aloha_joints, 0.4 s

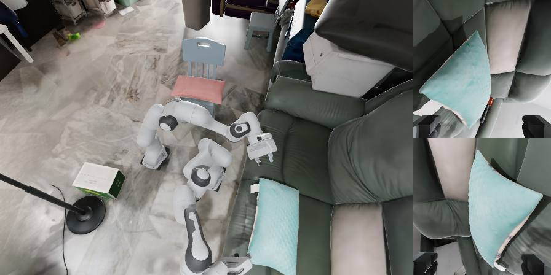R joints -18 -63 -94 -47 4 64 69, -538 -553 624, 74 -54 -40, -12 47 -87, 77. L joints -78 27 -12 -73 -67 130 22, -60 -550 624, -72 -60 -35, -5 -46 89, 76. Camera -631 -421 1689, 49 18 -85, 35 -94 0
[-1.366, 0.465, -0.202, -1.281, -1.162, 2.270, 0.381, 0.97, -0.307, -1.100, -1.639, -0.821, 0.066, 1.116, 1.205, 0.99]

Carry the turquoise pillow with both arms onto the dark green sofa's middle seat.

[-1.367, 0.474, -0.202, -1.268, -1.160, 2.272, 0.378, 0.99, -0.313, -1.103, -1.637, -0.833, 0.070, 1.121, 1.205, 1.00]
